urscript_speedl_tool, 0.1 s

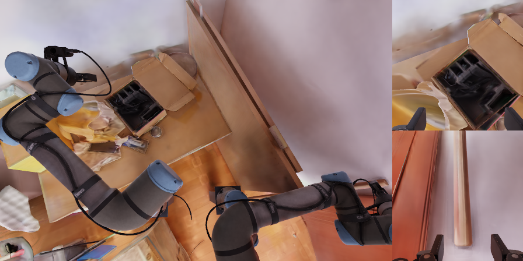R 744 749 -7, 56 74 37, -50 -5 86, 56. L -467 700 452, -2 89 46, 100 1 4, 87. Camera 1995, 2 95 31, 100 -2 0

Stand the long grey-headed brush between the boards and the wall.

speedl(in_tool([0.048, -0.008, 0.120, 0.05, -0.02, -0.04]), a=5) # right
rq_move(95) # right
speedl(in_tool([0.000, 0.000, 0.000, 0.00, 0.00, 0.00]), a=5) # left
rq_move(1) # left
